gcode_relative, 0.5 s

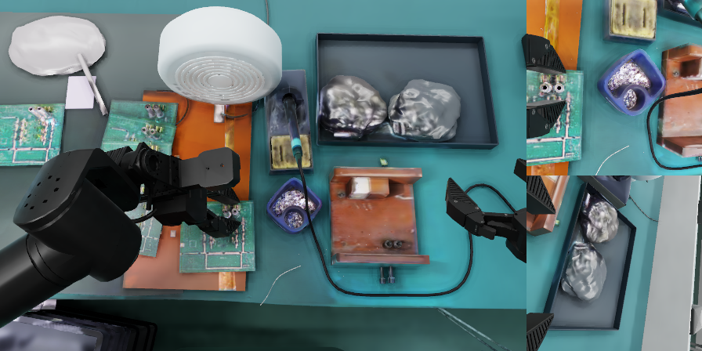R 476 -333 120, 77 23 -60, 28 -96 -1, 108. L 423 51 26, 3 -42 -91, -100 -7 0, 33. Camera 273 -3 753, 28 0 -96, 1 -100 1

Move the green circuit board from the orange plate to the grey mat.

T2 G91 G1 X1.1 Y0.8 Z4.7 A0.0 B-0.1 C0.2 S0.0
